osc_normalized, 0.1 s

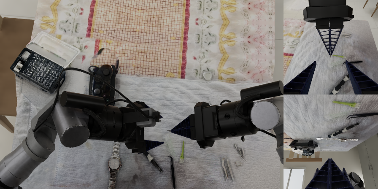R 337 -84 138, -9 70 -71, -99 -13 -1, 3. L 331 -41 162, 10 -81 -58, -99 -12 0, 70. Camera 147 -8 1104, 29 3 -96, 10 -100 0

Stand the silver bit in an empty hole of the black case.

[0.000, 0.000, 0.000, 0.000, 0.000, 0.000, 1.00, 0.001, -0.013, -0.005, 0.000, 0.000, 0.000, -0.35]
